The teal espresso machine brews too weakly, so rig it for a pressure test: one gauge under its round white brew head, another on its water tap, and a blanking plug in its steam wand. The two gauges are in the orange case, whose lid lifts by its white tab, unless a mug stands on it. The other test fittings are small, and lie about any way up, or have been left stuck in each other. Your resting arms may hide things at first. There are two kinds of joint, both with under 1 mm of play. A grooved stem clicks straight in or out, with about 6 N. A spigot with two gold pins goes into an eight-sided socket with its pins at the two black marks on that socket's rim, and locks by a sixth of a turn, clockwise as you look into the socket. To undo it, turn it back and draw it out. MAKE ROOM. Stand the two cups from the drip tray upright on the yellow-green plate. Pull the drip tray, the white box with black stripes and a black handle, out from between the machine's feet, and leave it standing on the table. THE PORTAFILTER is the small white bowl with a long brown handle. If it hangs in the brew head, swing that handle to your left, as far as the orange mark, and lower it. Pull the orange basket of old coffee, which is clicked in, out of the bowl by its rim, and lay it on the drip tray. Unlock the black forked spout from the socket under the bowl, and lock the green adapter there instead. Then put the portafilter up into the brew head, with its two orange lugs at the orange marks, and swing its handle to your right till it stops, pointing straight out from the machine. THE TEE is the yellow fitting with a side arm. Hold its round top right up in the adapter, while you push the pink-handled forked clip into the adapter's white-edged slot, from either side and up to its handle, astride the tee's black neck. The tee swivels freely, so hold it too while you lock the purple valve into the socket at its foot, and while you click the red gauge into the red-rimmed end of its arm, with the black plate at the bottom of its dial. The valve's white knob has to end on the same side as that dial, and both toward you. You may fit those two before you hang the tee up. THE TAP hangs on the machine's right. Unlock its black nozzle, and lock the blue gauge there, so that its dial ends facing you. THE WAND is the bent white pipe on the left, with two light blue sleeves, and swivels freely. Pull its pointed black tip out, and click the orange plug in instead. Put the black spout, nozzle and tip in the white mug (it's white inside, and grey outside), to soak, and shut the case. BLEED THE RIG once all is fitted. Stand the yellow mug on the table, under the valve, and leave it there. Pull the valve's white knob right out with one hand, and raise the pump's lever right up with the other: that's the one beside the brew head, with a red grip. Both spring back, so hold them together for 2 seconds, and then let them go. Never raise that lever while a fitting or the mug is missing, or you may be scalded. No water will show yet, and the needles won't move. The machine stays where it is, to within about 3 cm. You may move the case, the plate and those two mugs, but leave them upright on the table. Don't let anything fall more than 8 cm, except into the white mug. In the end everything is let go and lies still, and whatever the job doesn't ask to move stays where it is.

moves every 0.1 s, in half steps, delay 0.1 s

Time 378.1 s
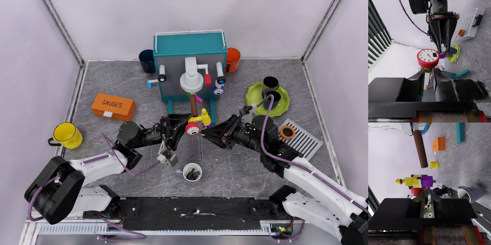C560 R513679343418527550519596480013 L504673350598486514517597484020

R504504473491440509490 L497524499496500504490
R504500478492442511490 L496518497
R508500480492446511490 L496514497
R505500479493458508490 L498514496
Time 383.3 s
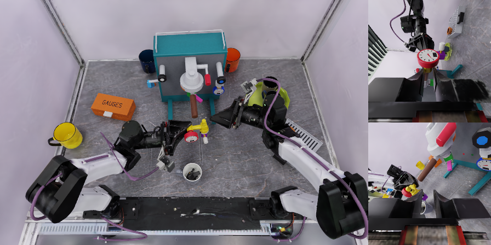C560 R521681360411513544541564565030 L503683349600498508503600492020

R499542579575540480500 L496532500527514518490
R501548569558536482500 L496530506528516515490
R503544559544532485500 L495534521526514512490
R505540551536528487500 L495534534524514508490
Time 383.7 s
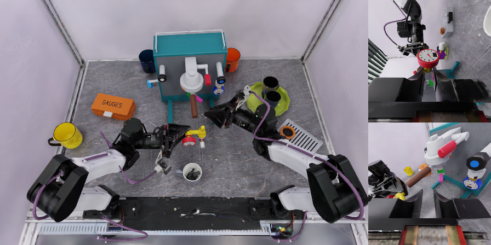C560 R517685368417499555552534579030 L501689348600506503494600502020

R508538543527524487500 L493538553520510504490
R511542535521522487500 L492538564515510499490
R511542530516522487500 L487536576511506495490
R510540529514520488500 L484528584508504489490
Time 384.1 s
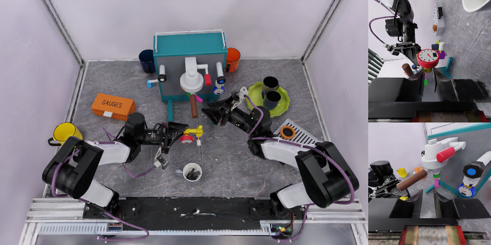C560 R515686373420492559557519580030 L499701357599513501487599505020

R508540530513520489500 L483514582507502487490
R509540531513520489500 L485504581504502487490
R507536532515520490500 L486496579500502487490
R506532535516522492500 L485494581498502487490
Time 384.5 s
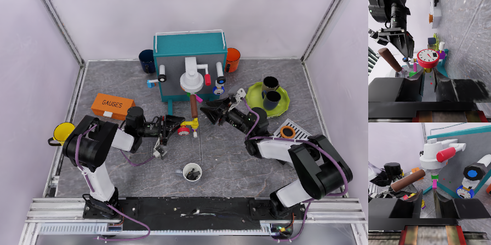C560 R514688375421490560559513580030 L496709370599510503490599504020

R507526537518522491500 L488496580496502491490
R505522538521522492500 L489496577494502492490
R505522538518520491500 L495492570495502494490
R505526538516520492500 L496492567495502494490
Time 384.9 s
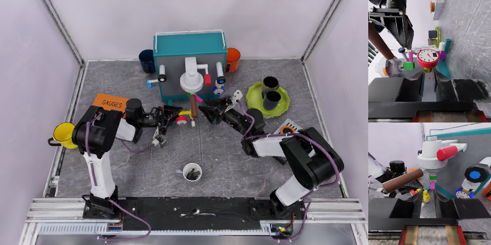C560 R512689378422487561561506579030 L494710382600507505493600502020

R508530530509518491500 L497492557496502496490
R511530521503516492500 L497488553
R513528516501516493500 L499490534
R512528514499516494500 L498492519
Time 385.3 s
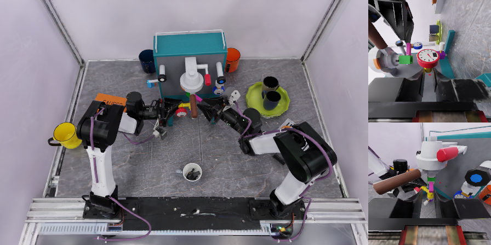C560 R511690380423485561562502578030 L494709391600505506495600503020

R512528514499516494500 L497500508495504498490
R512530514499516494500 L498504505493502499490
R513530513499514494500 L498502505494502501490
R513530513499514494500 L497498508
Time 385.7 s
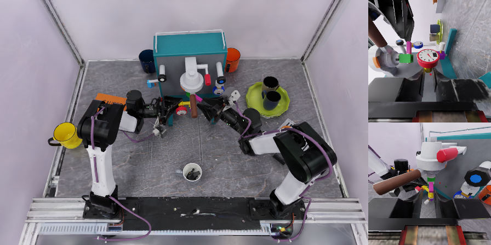C560 R511690381423484562562502578030 L494709391600504505496600502020

R513532513496514493500 L497496508
R512530510495512494500 L498494505
R512530510493512495500 L499498503
R511530508493510495500
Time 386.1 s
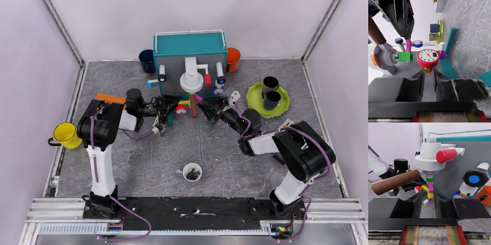C560 R512690381424483563564499577030 L493709393600505505495600500020

R511530508493510495500
R513536512490512494500
R515542513490514494500
R515546513489516492500 L500496500
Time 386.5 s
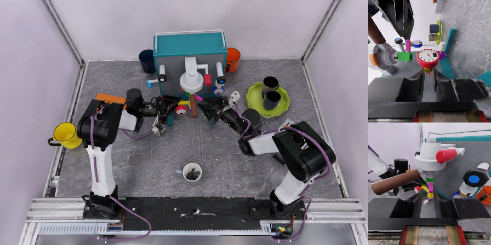C560 R512690381424483563564499577030 L493710392600505504495600499020

R516550514487518491500
R520556517487518491500
R521560519484518490500
R520560517484518490500
